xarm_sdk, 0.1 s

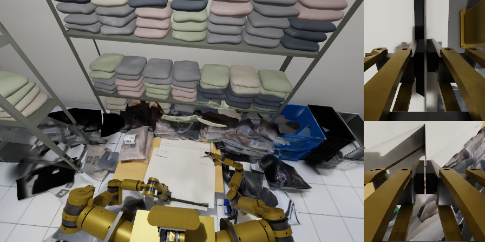R 677 -241 60, 58 56 -59, 7 69 72, 1. L 243 72 40, -3 -26 -97, -100 10 1, 3. Camera -92 -16 1418, 65 3 -76, 7 -100 3
right.set_servo_cartesian([676.9, -241.0, 60.3, 129.2, 21.2, 150.4])
right.set_gripper_position(12)
left.set_servo_cartesian([242.9, 71.8, 40.1, 179.7, -14.9, -95.5])
left.set_gripper_position(31)

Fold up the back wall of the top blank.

right.set_servo_cartesian([678.4, -241.9, 61.0, 128.8, 20.7, 150.0])
right.set_gripper_position(0)
left.set_servo_cartesian([241.7, 71.7, 39.9, 179.7, -14.6, -96.1])
left.set_gripper_position(0)
